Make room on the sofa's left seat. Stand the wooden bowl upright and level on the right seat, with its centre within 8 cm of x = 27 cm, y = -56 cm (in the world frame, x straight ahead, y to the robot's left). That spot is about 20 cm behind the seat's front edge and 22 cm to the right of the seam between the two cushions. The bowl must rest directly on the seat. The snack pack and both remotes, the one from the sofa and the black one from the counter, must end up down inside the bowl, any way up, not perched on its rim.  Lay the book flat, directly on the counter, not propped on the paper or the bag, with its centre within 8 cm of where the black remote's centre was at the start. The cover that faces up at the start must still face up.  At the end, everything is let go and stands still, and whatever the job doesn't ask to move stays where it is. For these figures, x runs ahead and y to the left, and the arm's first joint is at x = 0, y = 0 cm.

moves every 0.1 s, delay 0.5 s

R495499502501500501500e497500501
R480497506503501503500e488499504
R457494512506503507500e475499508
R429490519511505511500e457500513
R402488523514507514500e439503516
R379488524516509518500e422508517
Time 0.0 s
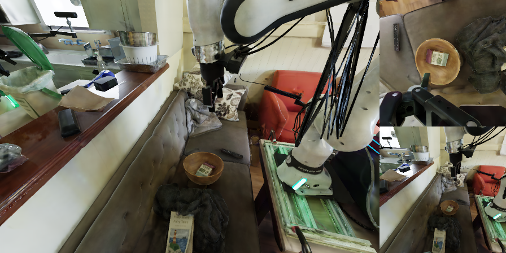C537 R525570375523597505457515411088e627489352

R361490522517510521500e409515514
R395494515512507515500e428514510
R387495511513507517500e423522505
R374493507514507522500e419530500
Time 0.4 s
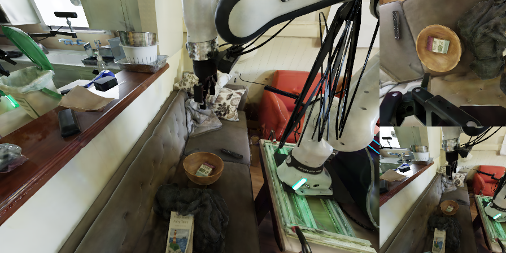C537 R514568379514598512453517413088e621489354

R355490498517507528500e411541493
R390494495512505520500e430535492
R389497485512503521500e429543487
R385495476513502525500e431550482
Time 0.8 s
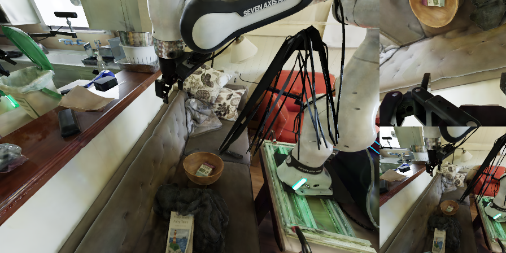C537 R481566384497596526444520420088e602492357

R379493463514499529500e431559477
R384497449512497530500e434565473
R398501443510495527500e442566472
R416500444509495524500e452562474
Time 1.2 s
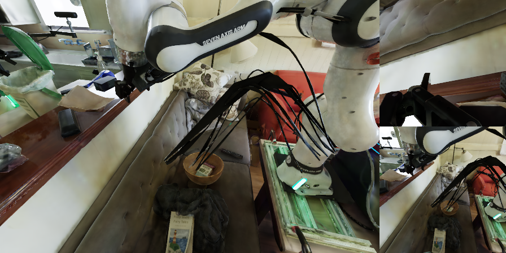C537 R446565383477589539436517425088e582501356

R435497453507495520500e464553479
R454493468505496515500e475540485
R471490485504498510500e485526491
R482488496503500507500
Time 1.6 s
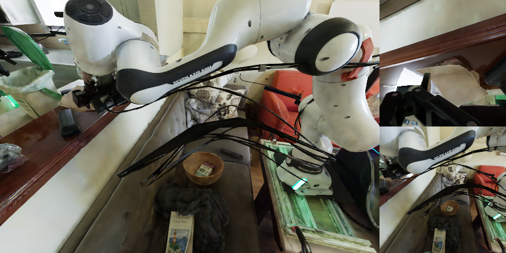C537 R415566372454575548435508425088e565514351

R489488501502500505500
R492490502502500504500
R494492501502500503500
R495494501502500503500
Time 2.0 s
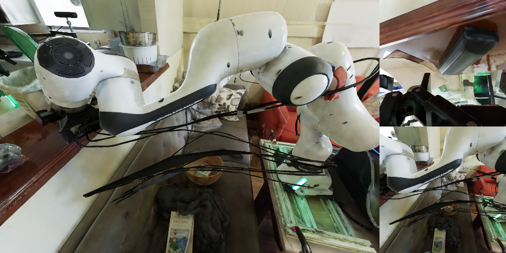C537 R398569357440563548438501421088e555526345

R496496500
R497498499
hold
hold
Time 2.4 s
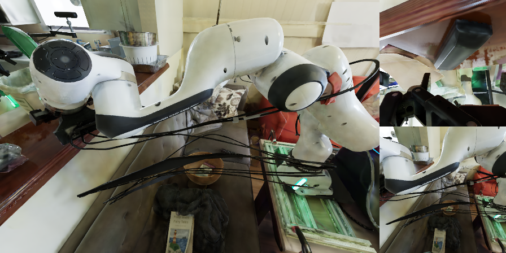C537 R396567356438561549438500421088e553529344

hold
hold
hold
R494511508500501499500
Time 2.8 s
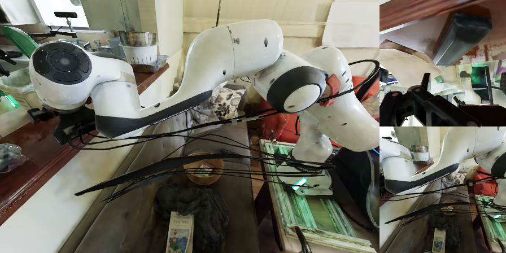C537 R395566356436559550438500421088e553530344

R489520514500502499500
R487523515
R486526516
R487523513
R488519511
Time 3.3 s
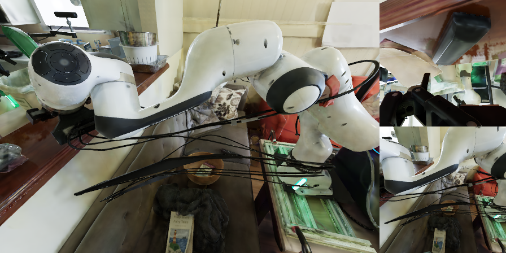C537 R394566356436559550438500421088e553531344

R491512507
R492510505
R493509504
R494510505
